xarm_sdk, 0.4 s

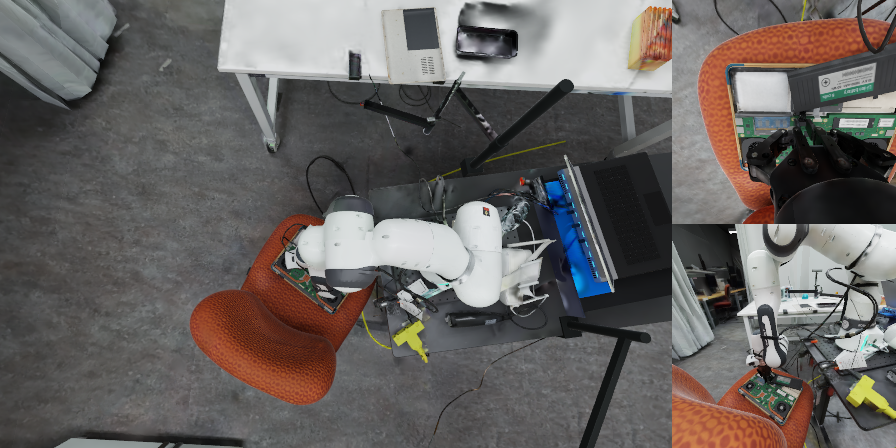R 436 -86 -214, 0 0 -100, -72 70 0, 18. Camera 356 32 1213, -3 -18 -98, -99 14 0
arm.set_servo_cartesian([436.4, -86.4, -214.5, -179.9, -0.2, -134.3])
arm.set_gripper_position(177)

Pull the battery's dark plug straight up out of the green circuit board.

arm.set_servo_cartesian([436.5, -86.5, -211.3, -179.9, -0.2, -134.2])
arm.set_gripper_position(576)
